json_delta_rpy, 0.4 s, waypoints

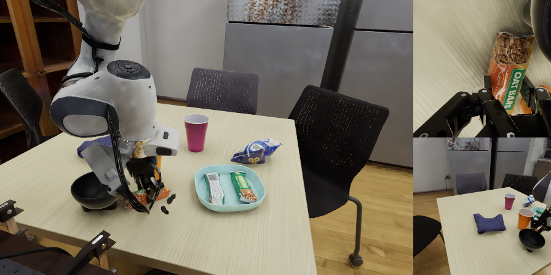R 447 -41 21, 24 11 -97, 44 87 21, 39. Camera -3 -340 435, 86 27 -43, 32 -95 4

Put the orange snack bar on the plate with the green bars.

{"arm": {"position": {"x": -16.2, "y": -37.6, "z": 39.9}, "rotation": {"roll": 0.3, "pitch": 0.5, "yaw": -0.2}, "grip": 0.00}}
